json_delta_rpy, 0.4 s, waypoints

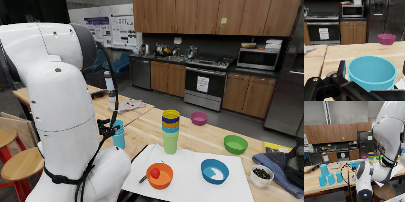R 259 -373 175, -24 -97 -9, -97 24 -1, 88. Camera -299 156 653, 47 -77 -43, -86 -51 -4

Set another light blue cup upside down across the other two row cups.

{"arm": {"position": {"x": -1.1, "y": -15.1, "z": -5.9}, "rotation": {"roll": 0.1, "pitch": 0.2, "yaw": 0.2}}}
